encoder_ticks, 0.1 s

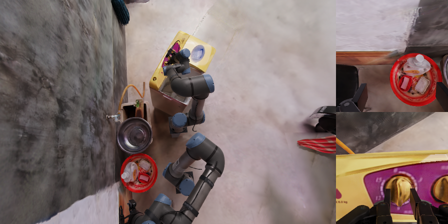R joints -174 -106 -119 -25 115 -47, 37 -826 904, 44 -28 -85, -54 -84 0, 28. L joints -45 -53 -111 -84 70 41, 375 308 1202, 48 -1 -88, 0 -100 1, 88. Camera 116 -1 2259, -2 -25 -97, -100 10 0
67,847,700,1767,3352,1508,28,1534,1441,779,1090,2840,2509,88

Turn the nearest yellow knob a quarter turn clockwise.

68,842,698,1773,3351,1509,28,1534,1441,779,1090,2840,2509,88
